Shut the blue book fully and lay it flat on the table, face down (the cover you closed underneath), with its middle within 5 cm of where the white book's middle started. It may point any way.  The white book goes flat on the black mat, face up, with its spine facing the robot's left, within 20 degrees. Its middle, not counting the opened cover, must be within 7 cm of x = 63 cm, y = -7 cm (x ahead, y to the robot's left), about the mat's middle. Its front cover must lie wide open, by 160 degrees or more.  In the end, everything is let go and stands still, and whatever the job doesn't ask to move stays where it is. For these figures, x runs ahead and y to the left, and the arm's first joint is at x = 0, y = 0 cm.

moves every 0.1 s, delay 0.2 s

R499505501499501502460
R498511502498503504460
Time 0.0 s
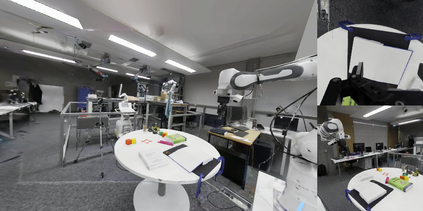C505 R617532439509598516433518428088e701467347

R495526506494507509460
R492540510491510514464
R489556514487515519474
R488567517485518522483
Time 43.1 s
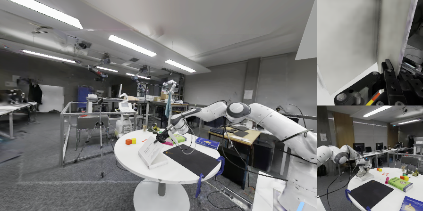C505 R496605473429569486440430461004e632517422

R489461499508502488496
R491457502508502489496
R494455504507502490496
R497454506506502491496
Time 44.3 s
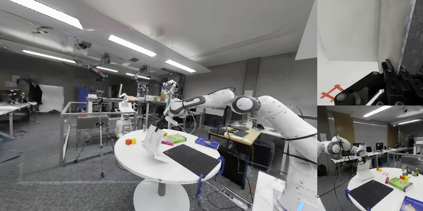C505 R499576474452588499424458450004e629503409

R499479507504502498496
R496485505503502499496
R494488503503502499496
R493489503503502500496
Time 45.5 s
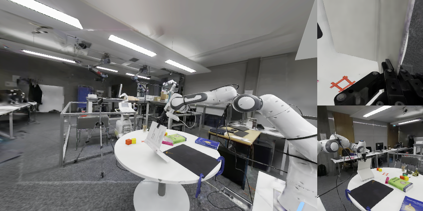C505 R502570477456590504421464451004e629500407

R493499500
R495500499
R496500499
R497499499
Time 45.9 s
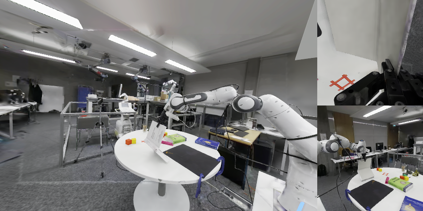C505 R501569477456590504421463450004e628501407

R498499500
hold
hold
hold
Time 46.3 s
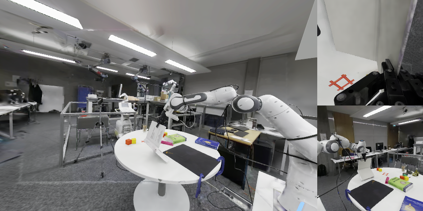C505 R501569477456589504421463450004e628501407

R501498500
R502497501
R507494503501500500496
R511490505501500499496
R519485509502500498496
R527480511503499496496
R535474513503499495496
R541470512504499493496
R545468511503498493496
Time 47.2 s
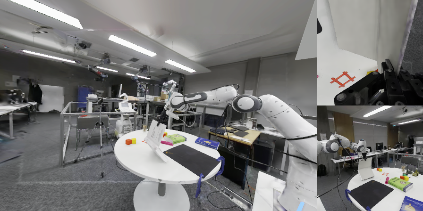C505 R503565480455589506421464451004e630500407

R547467509503498493496
R550468507502498494496
R553468507502498494496
R560472508502497494496
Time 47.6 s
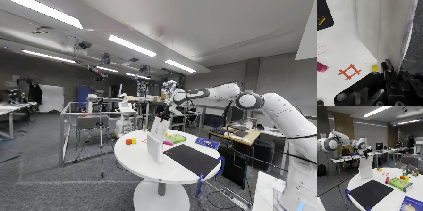C505 R510557485458590508420467450004e633495407

R567477510502497494496
R574485511501496494496
R577490510501496495496
R579494507500496496496
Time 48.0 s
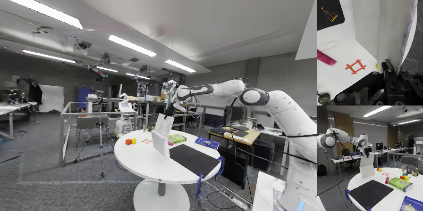C505 R522550491459591509420470448004e640489406

R578495503499495497496
R578495502499495498496
R577495502499495499496
R577495503499495499496
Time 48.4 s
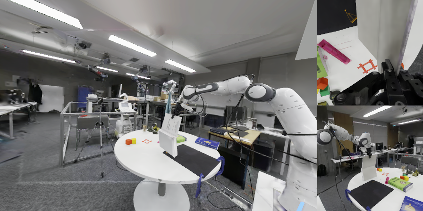C505 R540550497462592508421472445004e648483405

R577495503499495500496
R576495502499495500496
R575495501499496500496
R574494500499496500496
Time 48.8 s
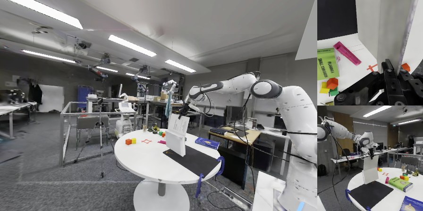C505 R558551503462592507423473442004e656478404

R574494499499495500496
R573493498499495500496
R573493498498495500496
R572493497498495500496
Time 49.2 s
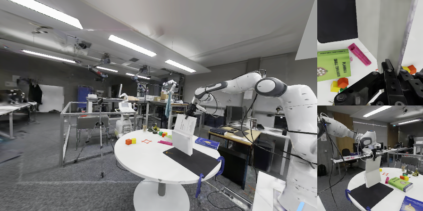C505 R577551509462592507425474440004e662474402

R571493497498495500496
R567494498498495501496
R564494499498495501496
R559495501497496501496
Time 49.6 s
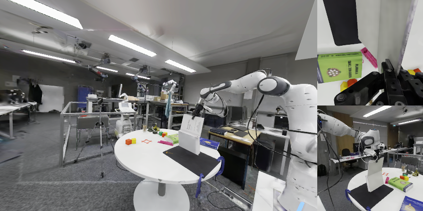C505 R595552514463593506427475437004e668473402

R555495502497496501496
R548495505497497502496
R543496508497497502496
R536496511498498502496
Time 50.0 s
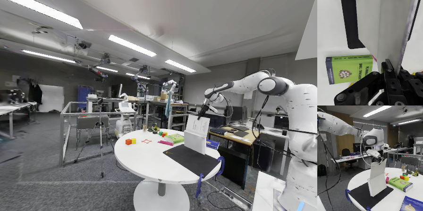C505 R611553520463593505428475435004e671472403

R531497513498498502496
R525497512498498502496
R521497510497498502496
R516496506497498502496
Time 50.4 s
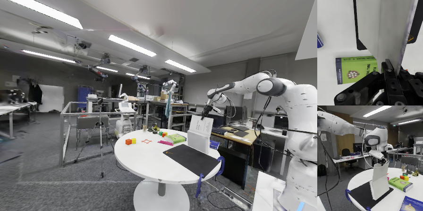C505 R621554525463593506428475435004e673473405

R513494502497498502496
R509493498497498502496
R507492494497498502496
R506492492497498502496
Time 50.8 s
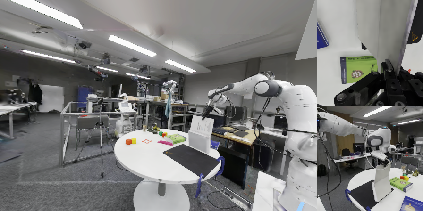C505 R624555529463593505428475435004e673475408

R506492492497498502496
R506492492497498502496
R506493492497498502496
R506494493
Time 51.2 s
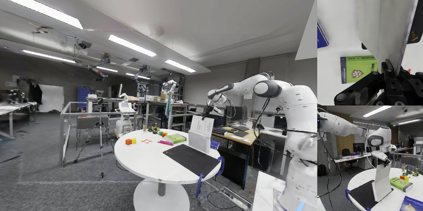C505 R624554528463593505429474435004e673475409

R505495495
R503497496
R501497496
R499498497
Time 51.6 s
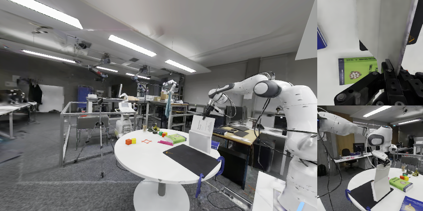C505 R625553528461592502430472434004e673475409

R499498497
R499499497
R499499497
R499500497
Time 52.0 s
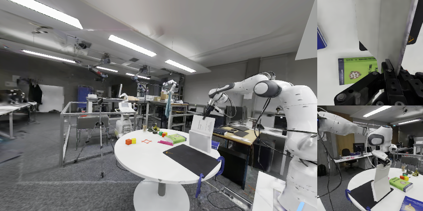C505 R625552527461592502430472434004e673475409

R500501498
R500502498
R500502498
R500502498
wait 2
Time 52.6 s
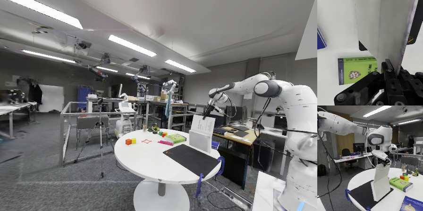C505 R625552527461592502430472434004e673475408

hold
hold
hold
hold
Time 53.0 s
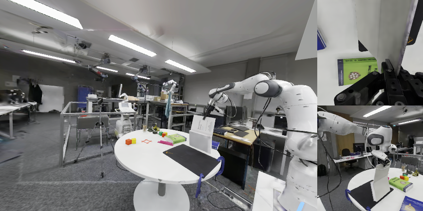C505 R625552526461592502430472434004e673475408

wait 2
R499502502
R499503502
R499507501
R500511501
R500515501
R500518502
R495517498501500499496
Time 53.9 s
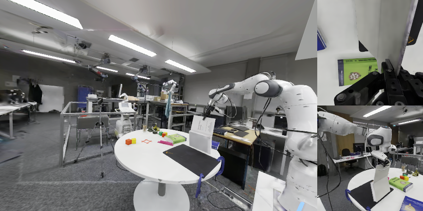C505 R625555526461592502430472435004e673475408

R490514495
R483510488502499498496
R478505483503499497496
R474502476504500495496
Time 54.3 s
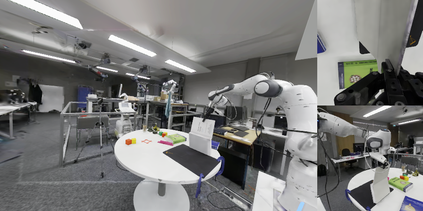C505 R623559525462592503429473435004e673474407

R472503471505501493496
R470506465507501491496
R469510462508501490496
R467515459509501488496
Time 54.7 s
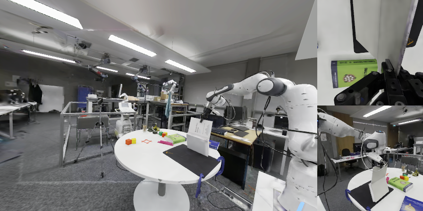C505 R613560518465593507429478433004e671472402

R466519458510501487496
R466525458511500486496
R467529459511500486496
R470535461511500486496
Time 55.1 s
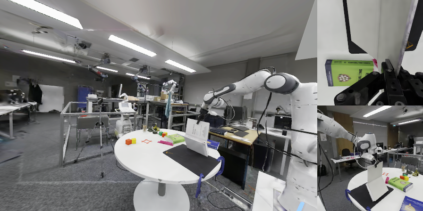C505 R600563506475595516427492432004e669469394

R472539464511500486496
R475542467511500486496
R476544470511500485496
R478546475511500486496
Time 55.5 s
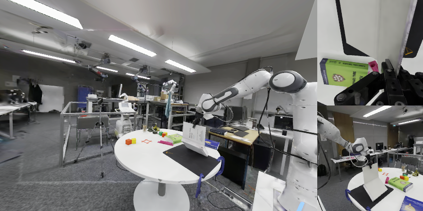C505 R587571494486595527427508432004e666469390

R479548479511500486496
R481548485511500486496
R483546488511500486496
R486543493511500487496
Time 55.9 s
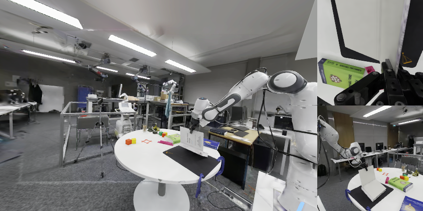C505 R579582483497593536428523434004e661470390

R487540496511500486496
R489536499511501486496
R489534501512501485496
R488533500515501482496
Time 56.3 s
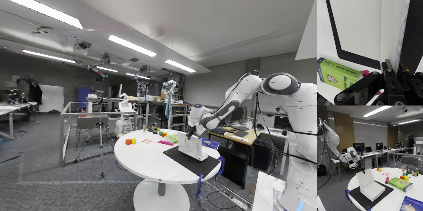C505 R574592476504590544431535436004e654473391

R486533499517501479496
R483535496522501474496
R480536495526501471496
R479538496527502469496
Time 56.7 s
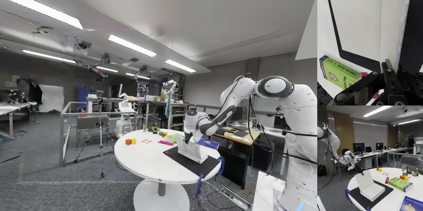C505 R569600471517582554437551442004e643479391

R479538498527502469496
R482540502520504474540
R483541504514506478540
R486543506508507484539
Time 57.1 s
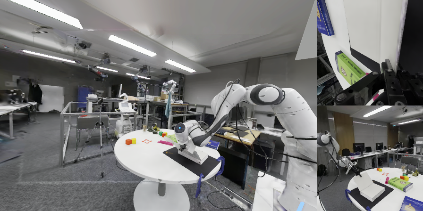C505 R563608464537563568452576456006e628491388

R489546506503508487530
R493550506501506490522
R495551505500504491513
R496551502500502491505
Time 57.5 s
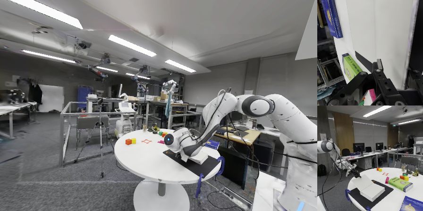C505 R558616463547556568455582464041e617504387

R497550500500501492500
R493542496501500492500
R490533492501499492500
R487525488501499493500
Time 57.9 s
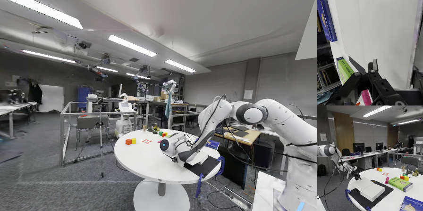C505 R555625462549556566455582464046e613513387

R486521485501499493500
R487516485500500493500
R489513486499501493500
R494498492494503494500
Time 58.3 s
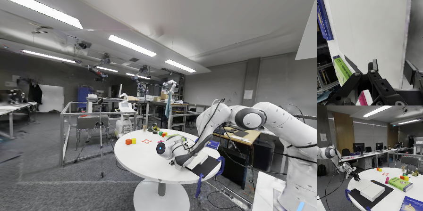C505 R549626457549556567455582464046e610518386

R500484496490505496500
R504476501488507497500
R508472502486507498500
R511480503488505498500
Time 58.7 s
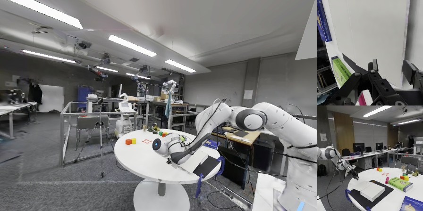C505 R544620453551561561452578461046e611517385

R513491502491503497500
R514504501494502495500
R515514499496500493500
R515519499498500492500
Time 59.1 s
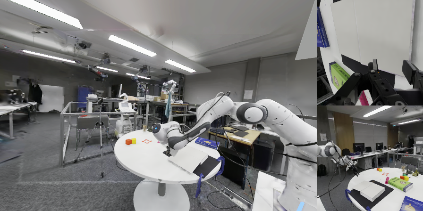C505 R543609454550569552446572456046e613512388

R514520500498499493500
R514520501499499493500
R514520502499499493500
R512518503499499494500
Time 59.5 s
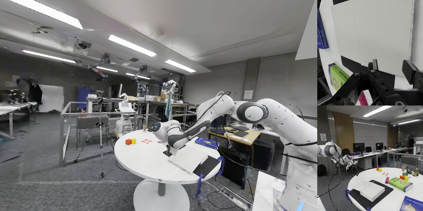C505 R544609453551569551447572455046e614511388

R507514504500499496500
R503507504
R499500503
R497496503
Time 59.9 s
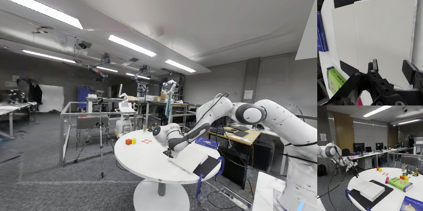C505 R548614453555567549450574454046e613513389

R496495502
R497496501
R498497501
hold
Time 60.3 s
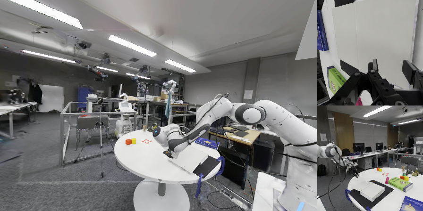C505 R547614453554567551451574454046e613514389

hold
hold
hold
R506498502498500501530
R512495504497500503530
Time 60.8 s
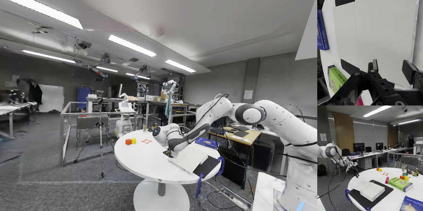C505 R547613453554567551451574455046e613513389

R528488511492500508527
R544481515488500513519
R563472519482500519510
R579465518479500522500
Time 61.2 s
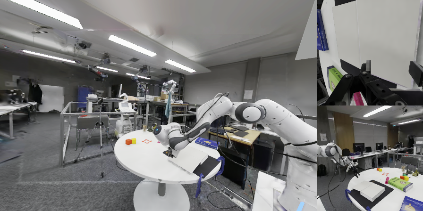C505 R550612458552571549448571452074e618507392

R589463515478502524500
R594464511478503525500
R594471508480505526500
R591477507483507526500
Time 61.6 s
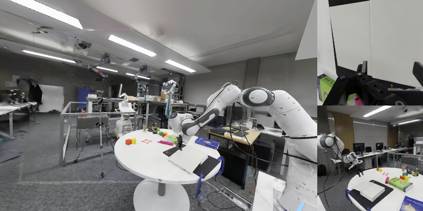C505 R569602470536588532435548441076e637487397

R589484509485510526500
R586488512487512526500
R584492517489515526500
R582494521491518526500
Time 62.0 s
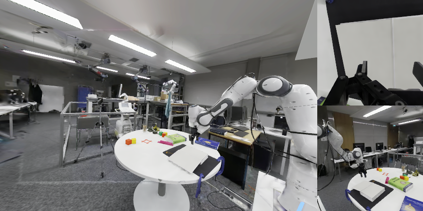C505 R595597477515598513422520440076e658474396

R581495525492520525500
R580496527493521524500
R579497530493521524500
R578497532494522523500
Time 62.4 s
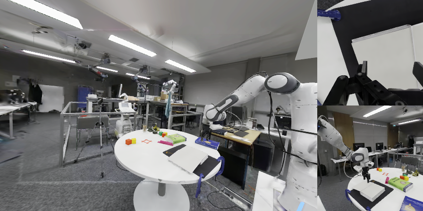C505 R620596486493600500411493454076e670470396

R576500533494522523500
R574503535494522523500
R570508540495523524500
R568513547495523524500
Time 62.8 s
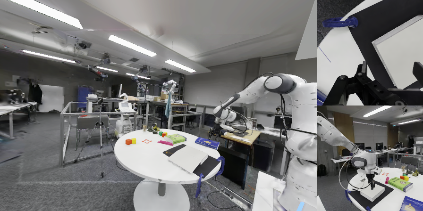C505 R644596495469595497408470475076e677470399

R566520552497524525500
R564526557498525525500
R562533561500526525500
R561538564502527525500
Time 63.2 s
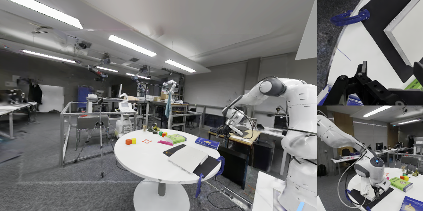C505 R664599507446584503416446496076e684475409

R560542566503527525500
R560544567504528525500
R557546565505527525500
R553548562506526524500
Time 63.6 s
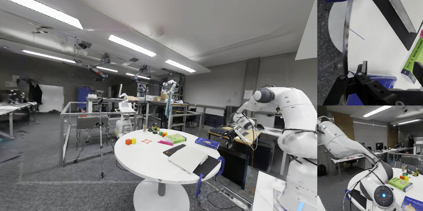C505 R681609523429568521434426515076e694487424

R541547551506522521500
R530547542507519518500
R520537531505515513500
R514528523504511509500
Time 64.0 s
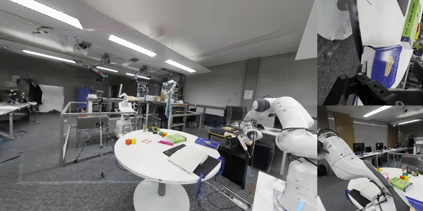C505 R694621537423548541457412521076e705502435

R510516516502508505500
R509508511501506503500
R509504508500505501500
R509503505500504501500
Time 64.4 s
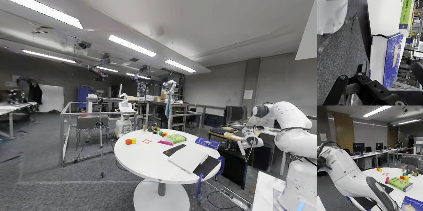C505 R695627541422540547465409521076e710511438

R510504504499504500500
R510505502499504500500
R509506501499504500500
R507506501499503500500
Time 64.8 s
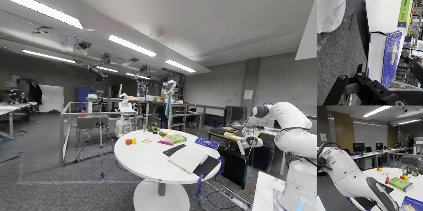C505 R695627542422540549466408520076e710512439

R504505500
R502503500
hold
hold
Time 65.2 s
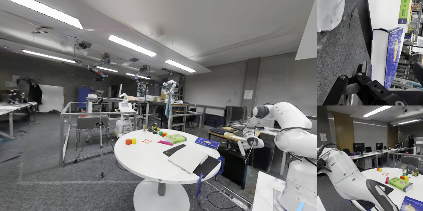C505 R697628542423539550468408522076e711513439

hold
hold
hold
hold
